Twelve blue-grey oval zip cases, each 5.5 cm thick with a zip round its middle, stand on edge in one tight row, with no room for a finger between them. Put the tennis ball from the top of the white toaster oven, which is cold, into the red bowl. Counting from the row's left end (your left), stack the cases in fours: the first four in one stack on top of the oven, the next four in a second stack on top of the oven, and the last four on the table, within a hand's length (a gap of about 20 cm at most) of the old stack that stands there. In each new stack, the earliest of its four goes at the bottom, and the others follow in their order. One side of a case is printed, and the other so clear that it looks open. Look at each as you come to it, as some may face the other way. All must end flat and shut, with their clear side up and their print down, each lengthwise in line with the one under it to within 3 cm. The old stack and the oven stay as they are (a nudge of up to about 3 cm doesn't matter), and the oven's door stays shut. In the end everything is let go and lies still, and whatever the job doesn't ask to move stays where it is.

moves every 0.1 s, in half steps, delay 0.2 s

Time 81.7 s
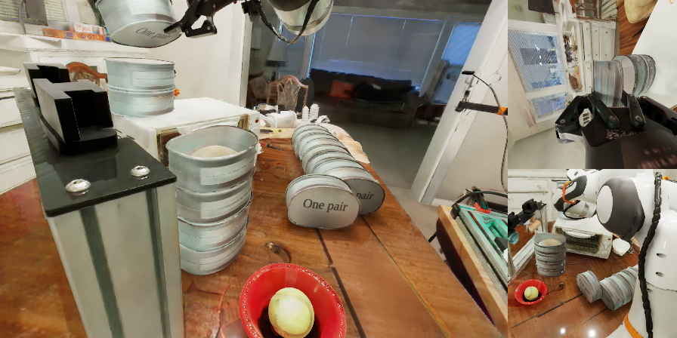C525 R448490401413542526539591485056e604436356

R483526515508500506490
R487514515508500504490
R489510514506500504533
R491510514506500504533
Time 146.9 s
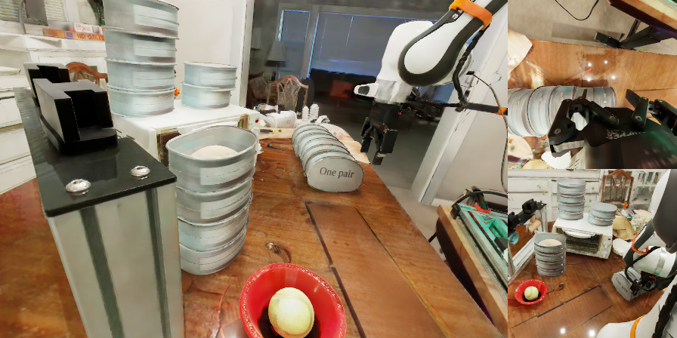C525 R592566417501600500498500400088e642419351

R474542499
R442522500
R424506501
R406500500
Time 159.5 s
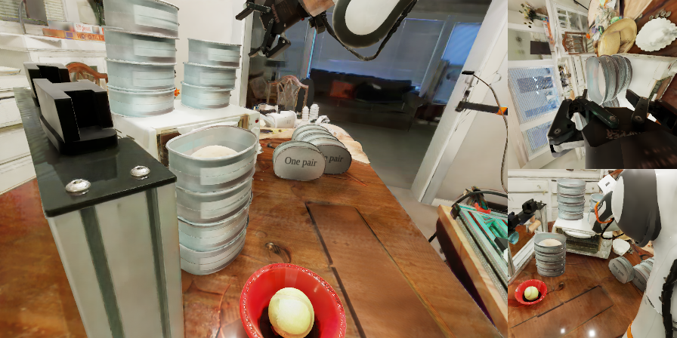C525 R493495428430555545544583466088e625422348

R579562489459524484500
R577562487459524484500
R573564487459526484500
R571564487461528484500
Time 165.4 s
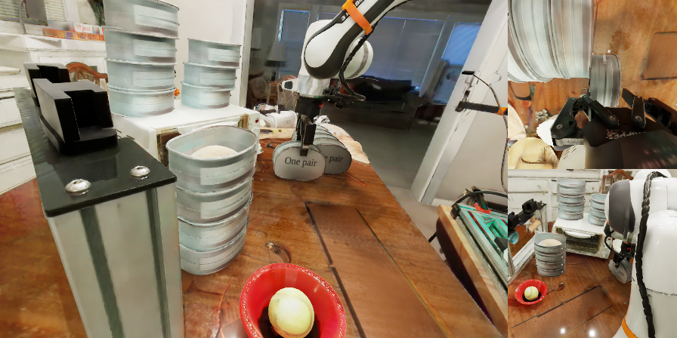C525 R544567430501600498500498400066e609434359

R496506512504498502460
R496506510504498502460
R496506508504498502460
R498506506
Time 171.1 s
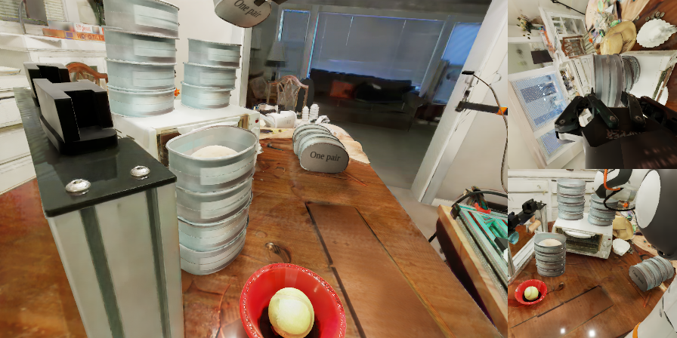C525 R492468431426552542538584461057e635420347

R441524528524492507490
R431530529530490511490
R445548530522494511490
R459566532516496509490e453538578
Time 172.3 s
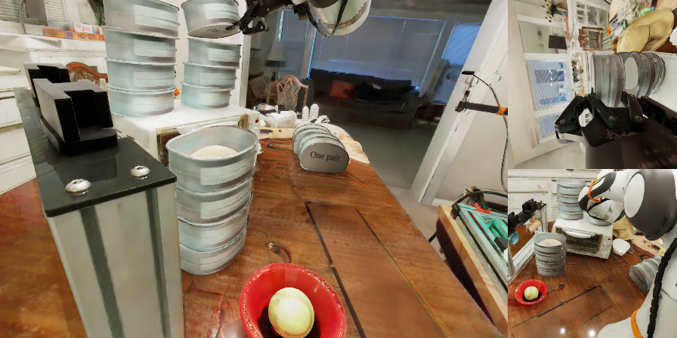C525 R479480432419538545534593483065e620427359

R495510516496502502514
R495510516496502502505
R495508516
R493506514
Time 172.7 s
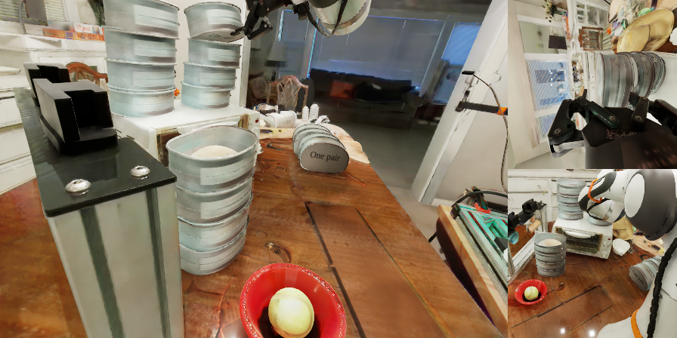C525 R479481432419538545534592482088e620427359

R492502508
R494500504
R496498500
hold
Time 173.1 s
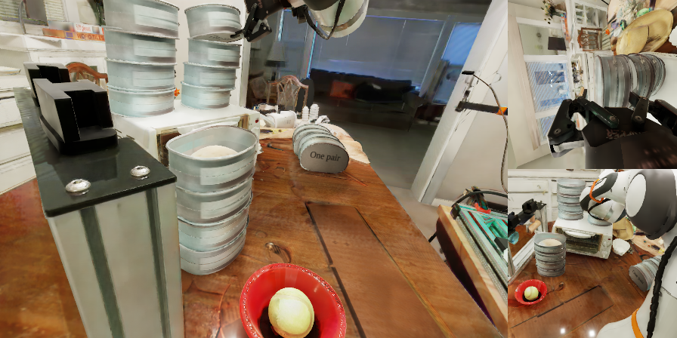C525 R479482434419538545533592481088e620428360

hold
R490502504496500492500
R480504511493500484500
R492504504493500484500
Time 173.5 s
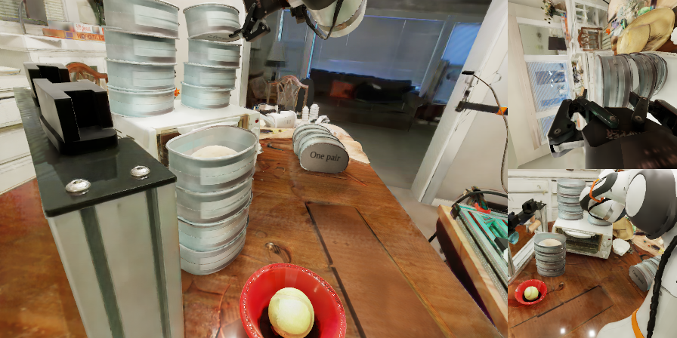C525 R478481434419538545533592481088e619428360

R508498488496498488500
R539496470498498494500
R570502461498498494500
R596474452498498492500
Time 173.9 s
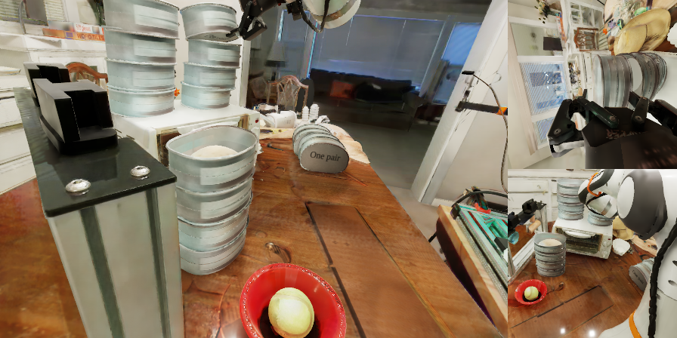C525 R476482434421542544536591478088e618428358

R614442445502500492500
R625418437502500492500
R621418431500502490500
R605442438496500492500
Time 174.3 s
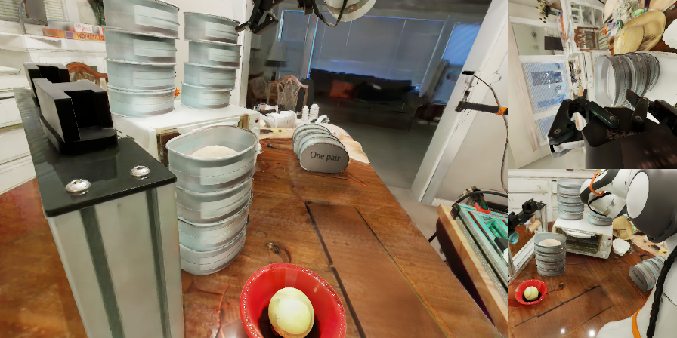C525 R485474430421542544536591479088e626423353

R582470455496498492500
R557496472496498494500
R539514484498498494500
R528522491498498492500
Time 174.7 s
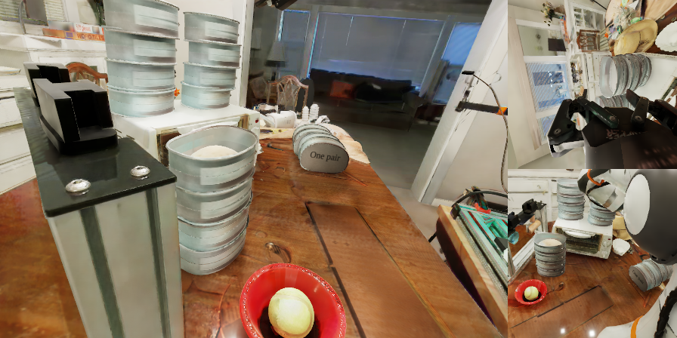C525 R494464424421542545536591478088e635419343

R522520493498498494500
R522514495498498494500
R520510495
R514502493
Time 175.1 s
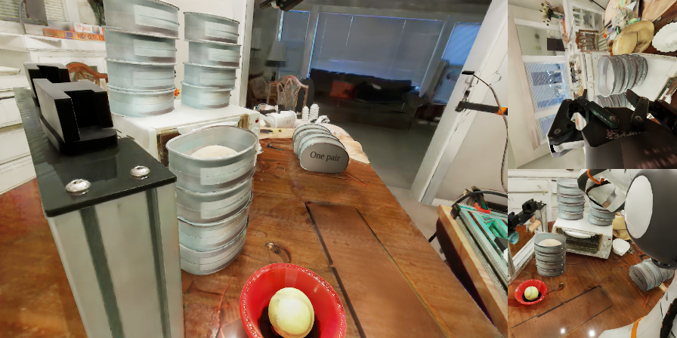C525 R496467424422544545538590478088e637418342

R510498490
R504498492
hold
hold
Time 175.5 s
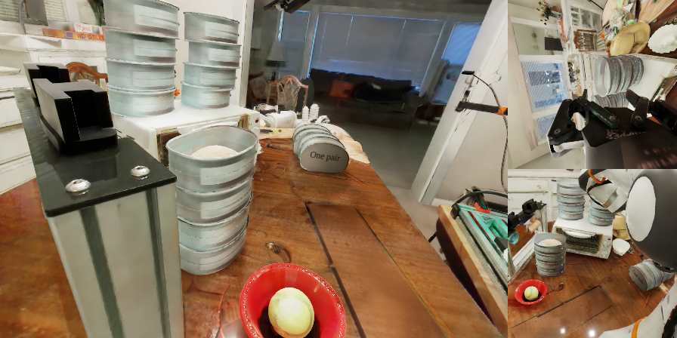C525 R498467423422545544539589478088e639418341

R496502504
R496502504
R496500504
R496500504
R496500504
R496500504
R496500504
R496500504
R498506508498502500500e496502506
R505524518492504498500e494502508
R517552533482508493500e491502514
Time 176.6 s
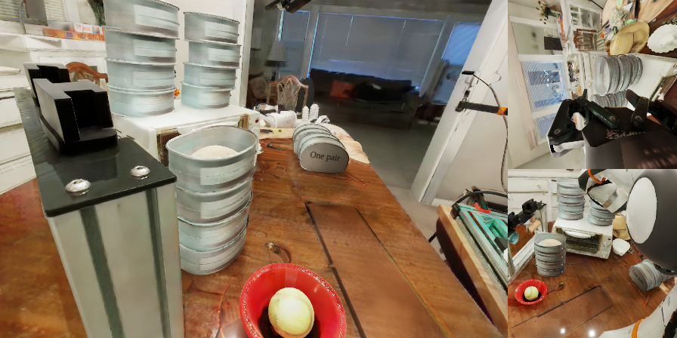C525 R498467422422545544540589478088e639418341

R534586549471512487500e491502520
R555618566459518482500e491504524
R579646575451526476500e491504530
R605668580443534472500e491504532
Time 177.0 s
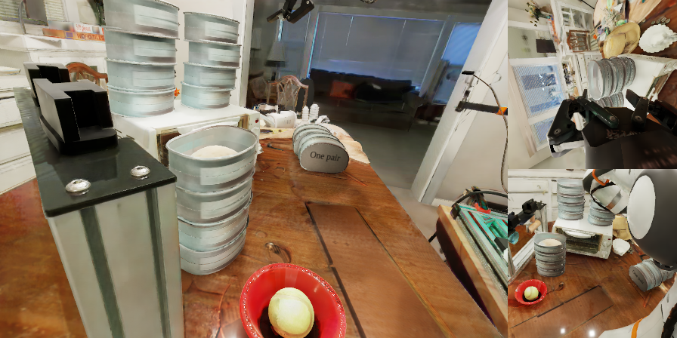C525 R502477428427555541543583466088e638418343

R631684577439542467500e493506536
R657694571435552463500e495506536
R680694559436558459500e496506538
R698686546438564457500e500506538
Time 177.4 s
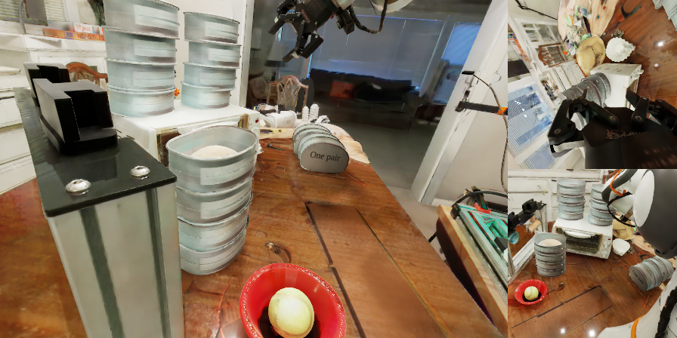C525 R520504440444577532546561435088e637419348

R711674531442568456500e503506536
R715656517448568456500e505506534
R708634505454566456500e507506532
R692610494462562458500e507506528
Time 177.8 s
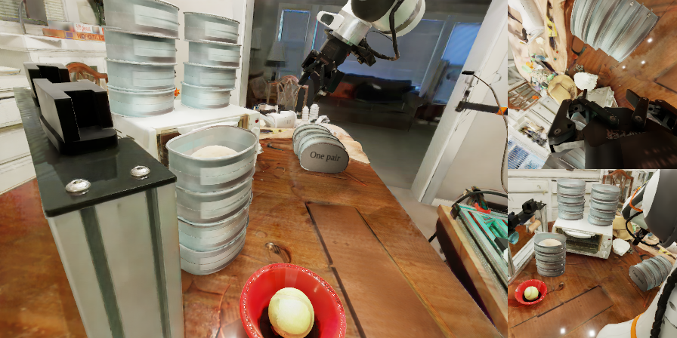C525 R551532447472595517531526409088e637420354

R669586487470556463500e507504522
R633562483477544469500e505504516
R589540486485532477500e504502510
R550520490495520486500e502500504
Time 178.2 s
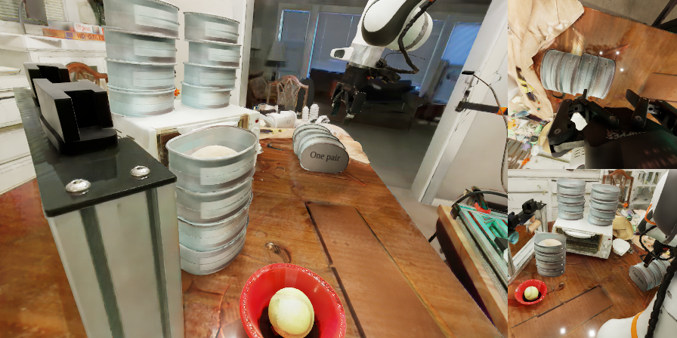C525 R578547446494600502507502400088e637421358

R524508495498512492500
R512502496502506494500
R510500498502504494500
R508500500502504494500
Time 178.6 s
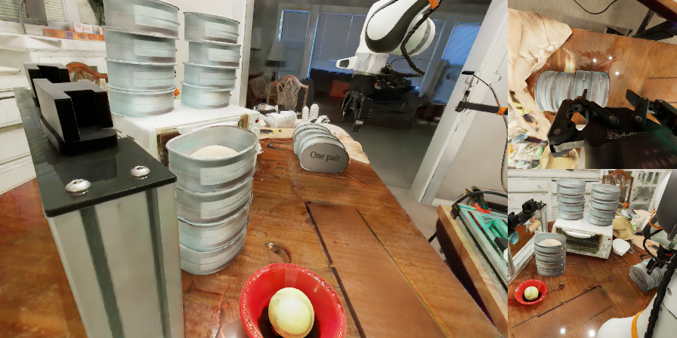C525 R583550445498600498500498400088e638421359

R508500500502504494500
R506498498
R504498498
hold
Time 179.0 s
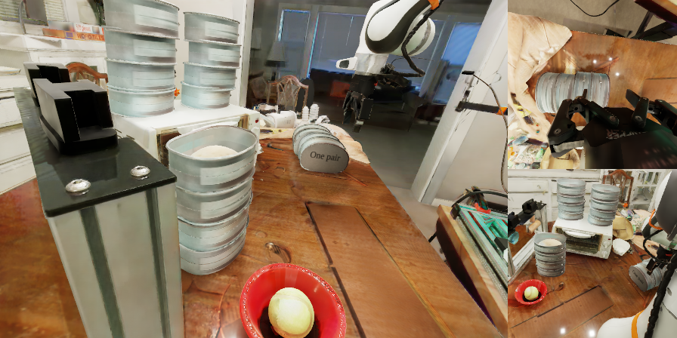C525 R584550445500600499499499400088e638421359

hold
hold
R498498496
hold
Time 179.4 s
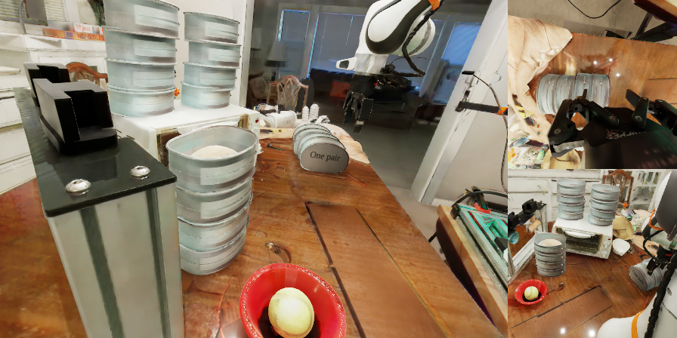C525 R584550445501600499499499400088e638421359

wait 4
R518522501
R536546503500502502500
R542556506
R549570514
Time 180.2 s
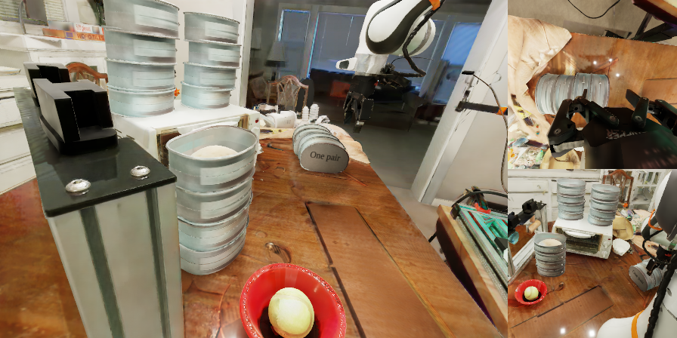C525 R585551444501600498498498400088e638421359

R551580520504502502500
R543576522
R527588521
R513596521504496504500
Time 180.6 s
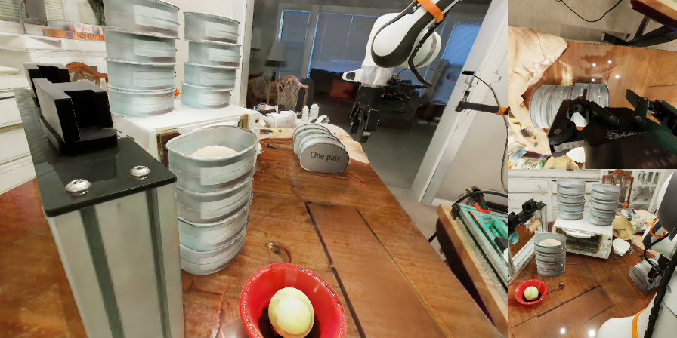C525 R593560443502600498495498400088e637422362

R503586520504496504500
R499576520502496504500
R467552523
R435532523502496506500
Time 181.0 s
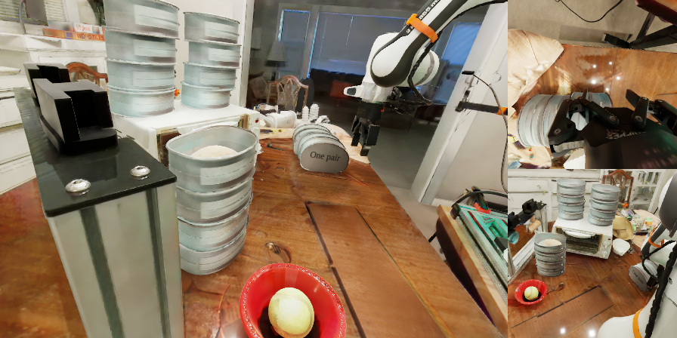C525 R595570443502600499495499400088e634425367

R415518527502498506500
R397512526502500506500
R389514523
R397516520
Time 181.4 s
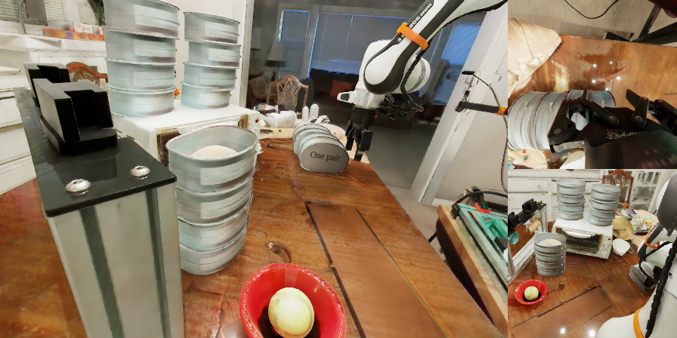C525 R588572444502600500497500400088e631427370

R397518518
R397520520
R405520520
R437494515
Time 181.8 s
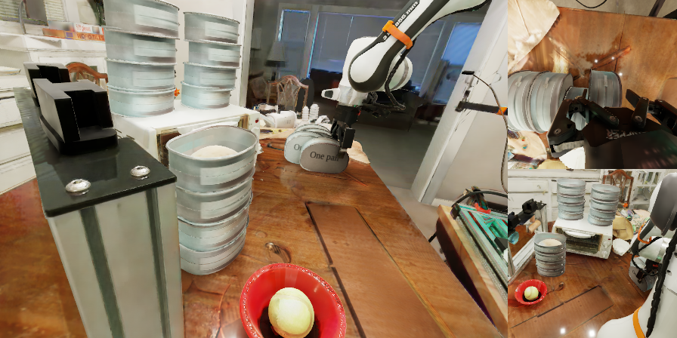C525 R574572444500600500497501400088e626429371

R472468511
R496468512
R508472510
R510484508500500500460
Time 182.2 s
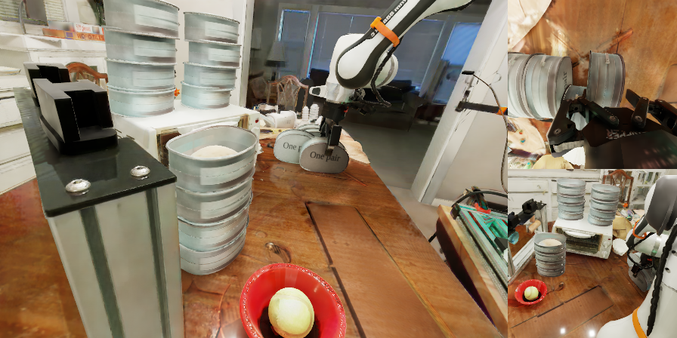C525 R567569445500600500497500400088e624431372

R508494506500500500460
R508502504498500500460
R508504504498500500460
R508504504498500500460
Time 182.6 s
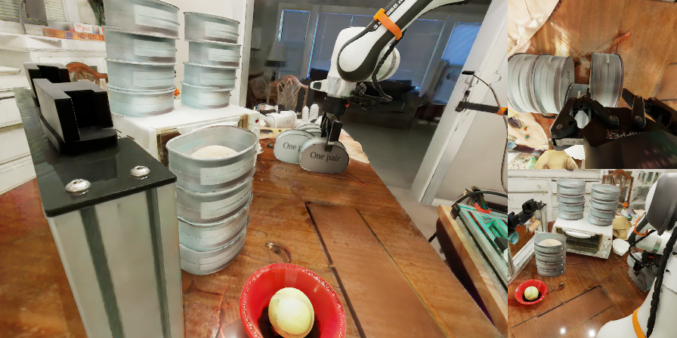C525 R567567445500600500497500400066e625430371

R506504504498500500460
R506504504498500500460
R504504504500500500460
R502504502
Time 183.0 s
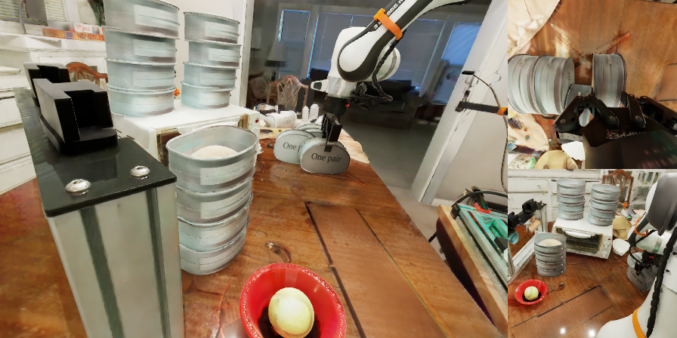C525 R568567445500600500496500400056e625430371

R500504502
R498504502
R498504500
R489478470
R483450437
R479448429504496498490
R479448433510496496490
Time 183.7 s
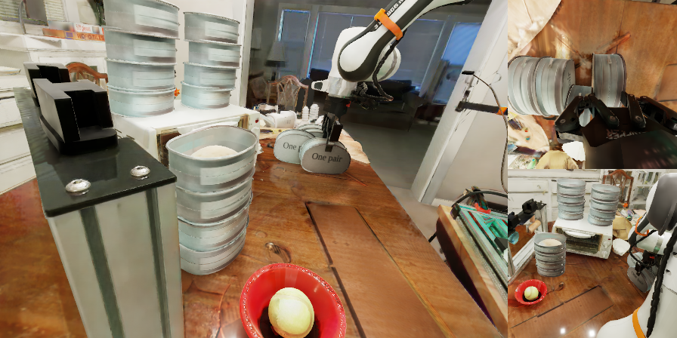C525 R568566444500600499497499400056e626429369

R486460447512498494490
R494472460514500495490
R495480470514500497490
R495484476514500497490
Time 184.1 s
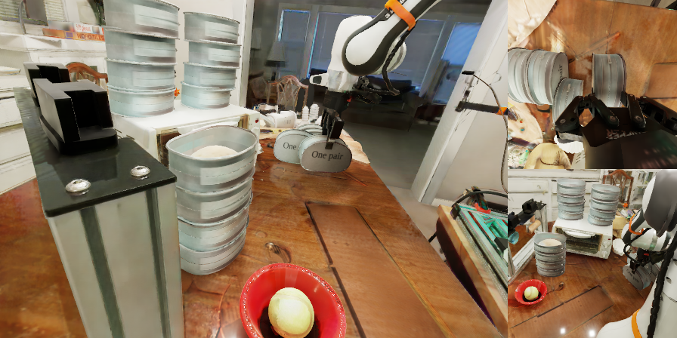C525 R565561436503600503500503400056e627426364

R491484480514500499490
R489486484514502501490
R488486490512502502490
R490488494510502504490
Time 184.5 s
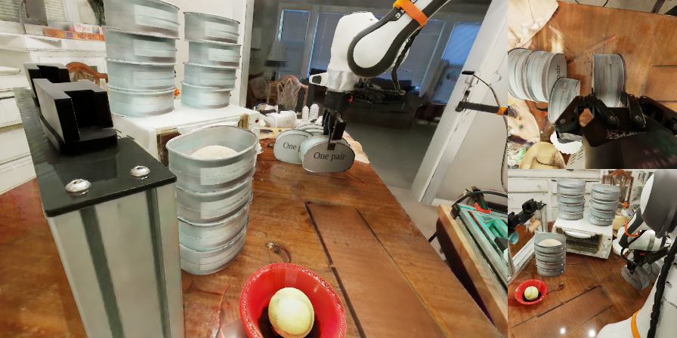C525 R565560433506600507502507400056e628425362

R492488498508504504490
R492488500506504504490
R492490500506504504490
R494490498506502504490
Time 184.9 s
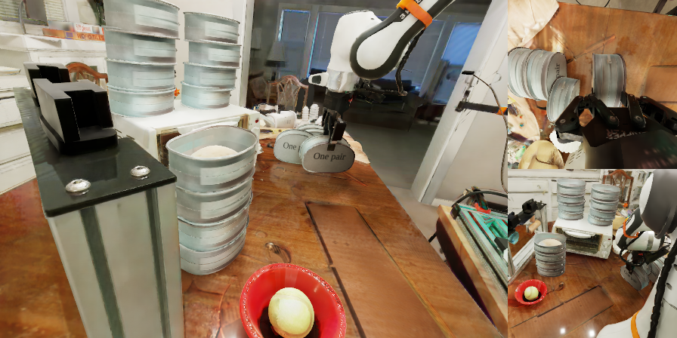C525 R564560433506599509502509400056e629424361

R496494498
R500496498
hold
hold
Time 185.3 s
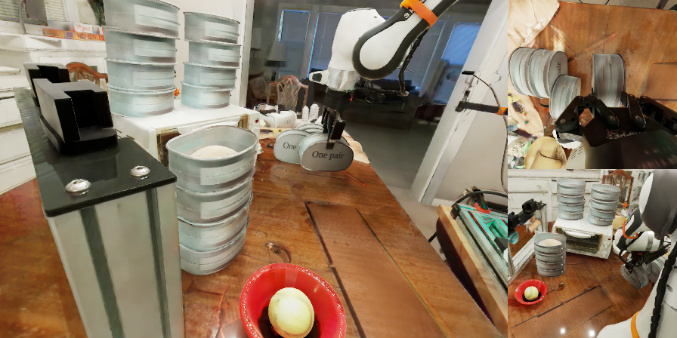C525 R563559432505599511501511401056e629424360

hold
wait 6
R487500479512500494490
R476498457526500491490
R465500434536502489490
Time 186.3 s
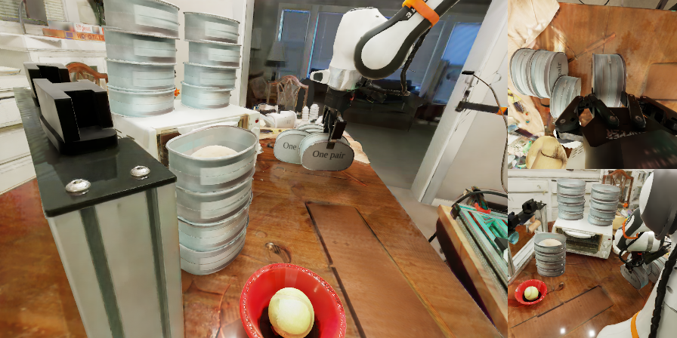C525 R564558433505599513501513401056e629423358

R459500418542502492490
R463500418544502496490
R467498427546502498490
R471500433546502498490
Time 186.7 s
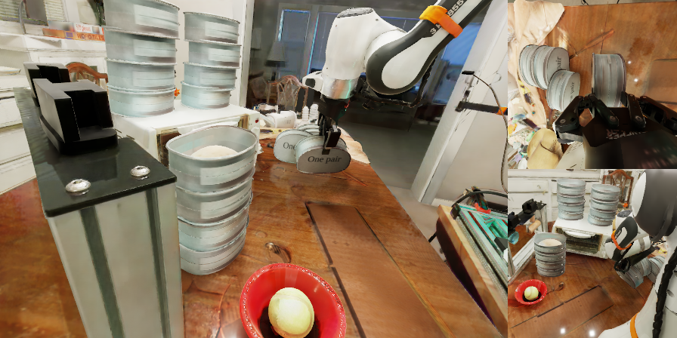C525 R557560422511594533504533406056e627423355

R472500439548502498490
R468502441550502500490
R464506440550502500490
R460514440550502502490
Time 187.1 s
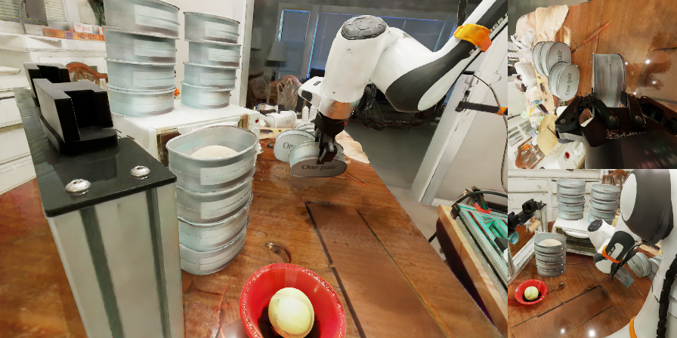C525 R551561411509583555505554416056e624423350

R458518442552502504490
R452520446552500508490
R446520448554498510490
R442520446554496512490
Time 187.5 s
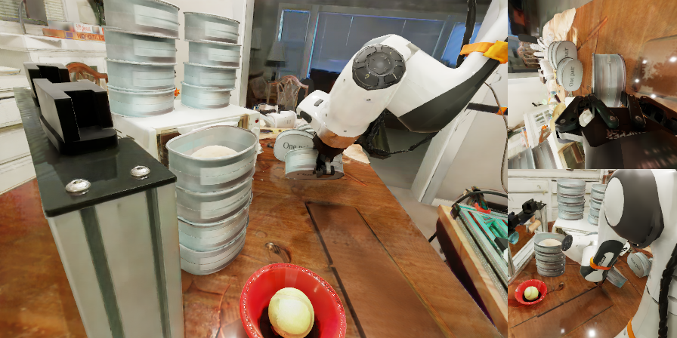C525 R547563400506568573505573432056e617426346

R440520443553496514490
R454536462538498510490
R467554483524500507490
R480554503512504502490
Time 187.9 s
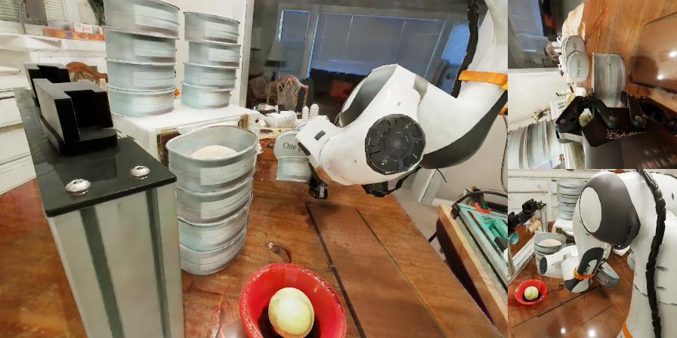C525 R540565390499549587502587451056e606432342

R487544515508506500490
R489528516506506500490
R489514514506504500490
R492510512504504500533
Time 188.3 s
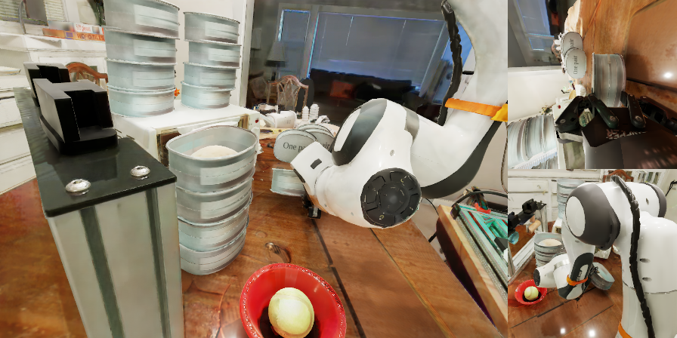C525 R539572389498545589501589455056e599437340

R496508510502504498533
R496508510502504498533
R496508510502504498525
R496506510502504500516
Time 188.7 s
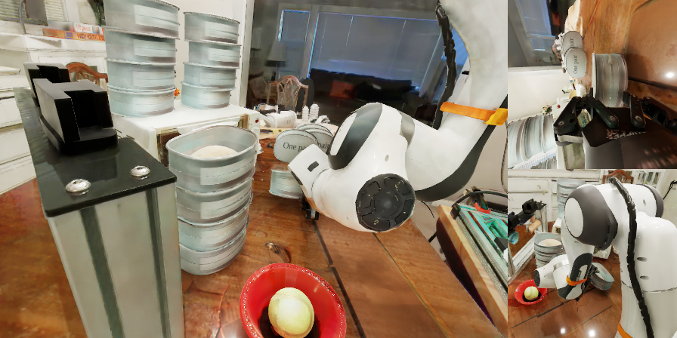C525 R538573390498545589501589455073e598439341

R498504510502504500507
R500502506
hold
hold
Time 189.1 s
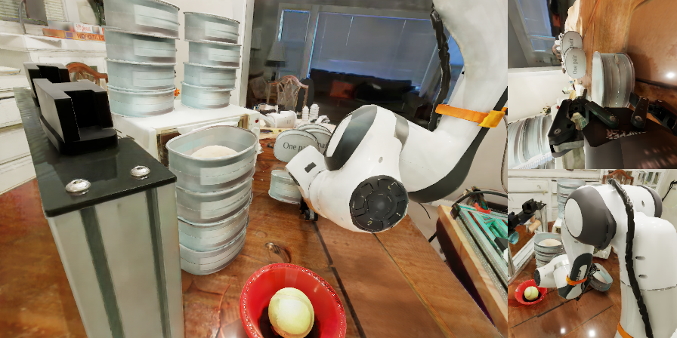C525 R538574391499545589500589455088e597440341

R500498496
R502498496
R502498496
hold
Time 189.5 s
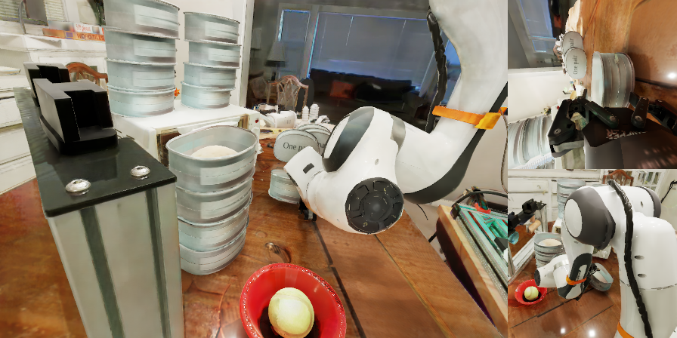C525 R538574391499544590500590456088e596440341

R503502480
R503506464
R505506438
R505506424
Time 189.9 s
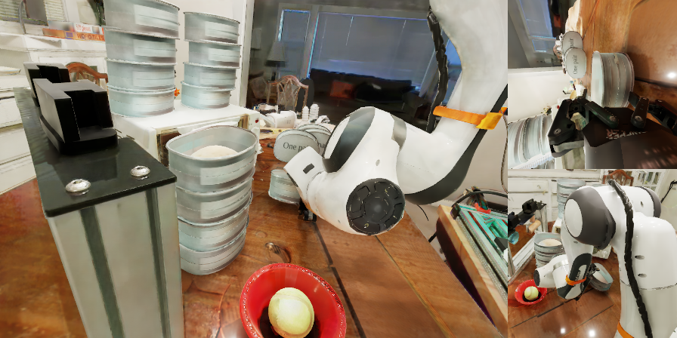C525 R537574390499544590500590456088e596440341

R505502434
R503468428
R503436424
R502438444
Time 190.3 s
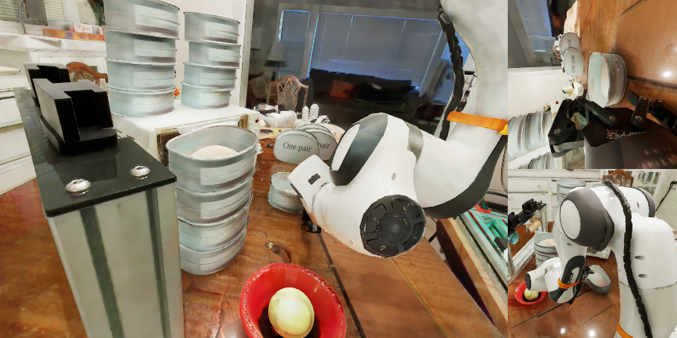C525 R538574380499544590500590456088e596440338

R503448464
R507466486
R512480498498500494500
R514488503498500492500
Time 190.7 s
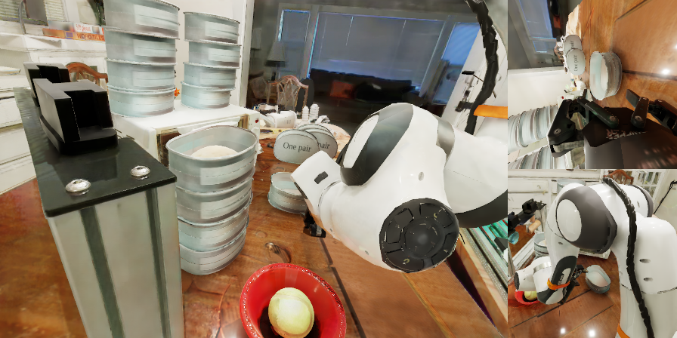C525 R536568372498544590497590456088e598438335

R514490503498500492500
R512488502
R508490502
R504492500
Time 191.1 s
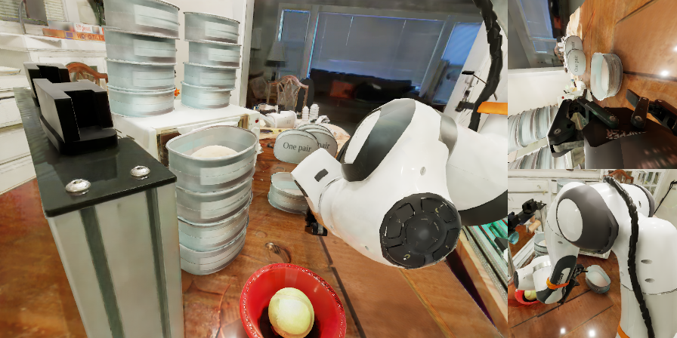C525 R537567372500544590500590456088e599437335

hold
R498502496
R498506496
R496508498
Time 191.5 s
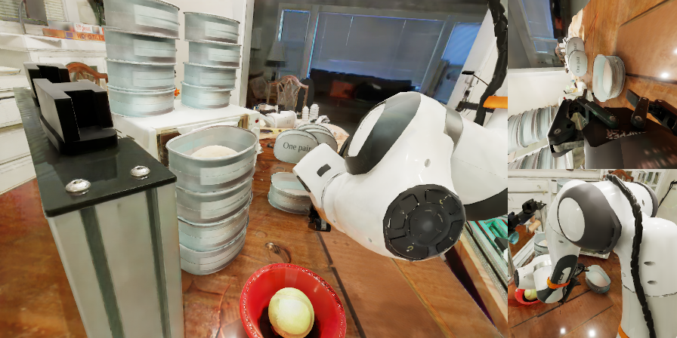C525 R538565373500544590501590456088e601436335

R496508498
R496506500
R498506500
R498504500
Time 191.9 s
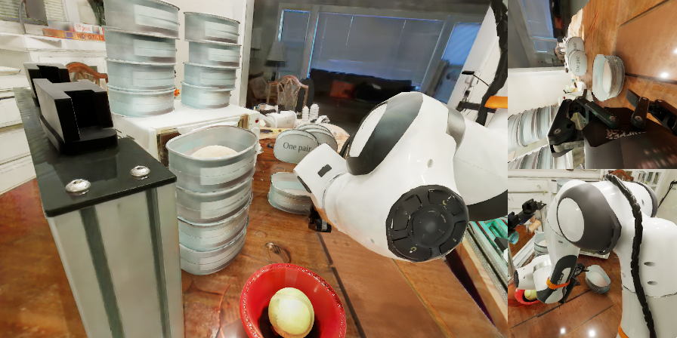C525 R538566372500544590501590456088e601436335

R498504500
hold
R499482518486502495500
R502464538474502491500
R506444558465504487500
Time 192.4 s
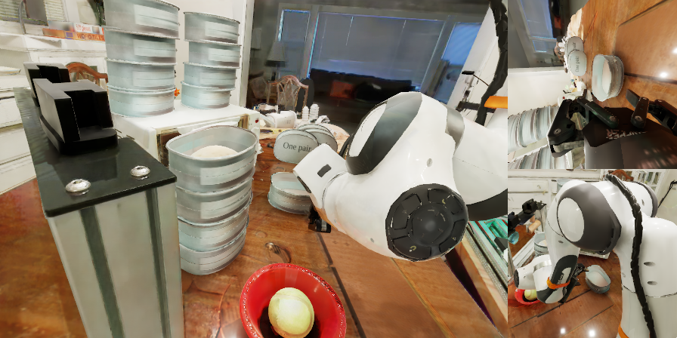C525 R538566372500546589501589454088e602435336

R509426574459504486500
R517422583460504488500
R521428585464506491500
R523438579468506493500
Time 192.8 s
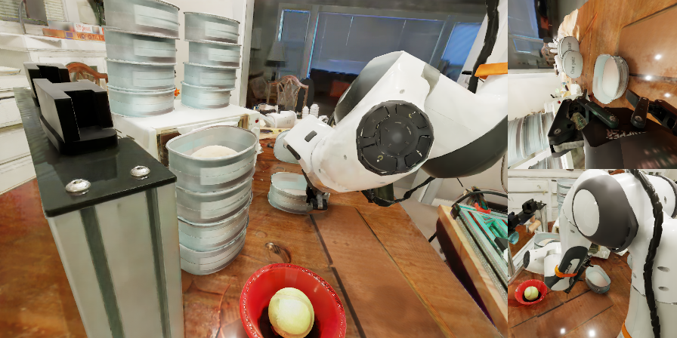C525 R537560382506562578505578438088e610429340

R525452577470506493500
R523462579470506493500
R521470579470504495500
R519474585470504497500
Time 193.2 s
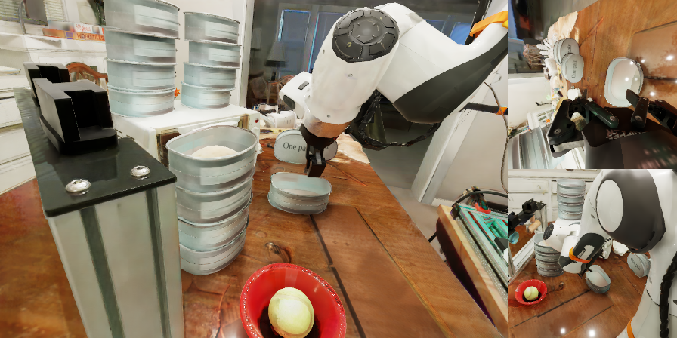C525 R539551394512573567504567426088e620424344

R514476589470504497500
R510478589472504497500
R508484590472504499500
R506490592470504499500
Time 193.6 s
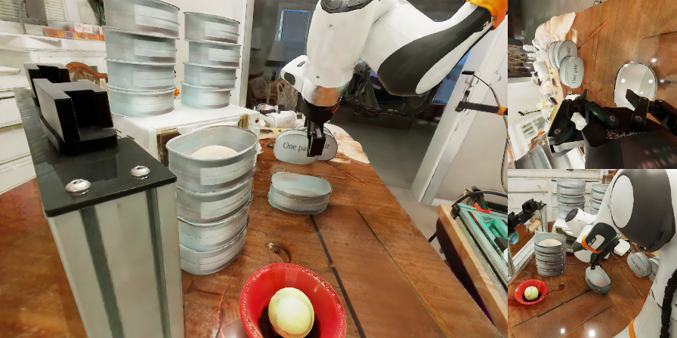C525 R542548407514583554502554416088e625422347

R506494590472504499500
R504500594472502501500
R500508596470502503500
R498516592472500503500
